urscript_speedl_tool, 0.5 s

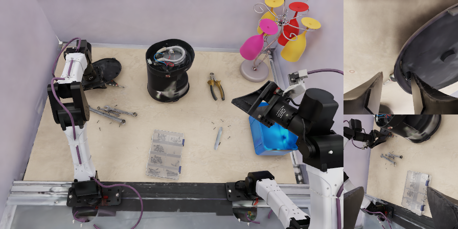R 244 588 345, -51 40 76, 69 72 8, 90. L -279 910 634, -1 99 14, -34 -13 93, 38. Camera 956, 4 88 46, 100 -5 0

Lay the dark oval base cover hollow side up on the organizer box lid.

speedl(in_tool([0.000, 0.000, 0.000, 0.00, 0.00, 0.00]), a=5) # right
rq_move(0) # right
speedl(in_tool([0.001, 0.001, 0.000, 0.00, 0.00, 0.00]), a=5) # left
rq_move(148) # left
